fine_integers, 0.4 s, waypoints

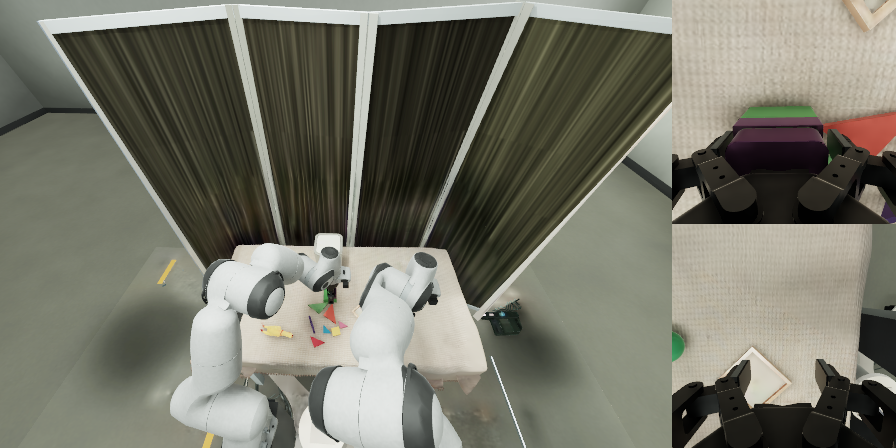R 348 -313 193, 0 1 -100, -100 3 0, 61. L 495 -18 32, 0 0 -100, -100 -3 0, 84. Camera -110 -56 1147, 69 2 -72, 2 -100 0
34766,-31310,19324,-21884,22453,101,6088,49487,-1796,3193,-22575,21834,-25,8355

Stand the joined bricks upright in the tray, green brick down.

34765,-31312,19322,-21870,22448,103,6084,49603,-1781,3223,-22699,21746,32,4350
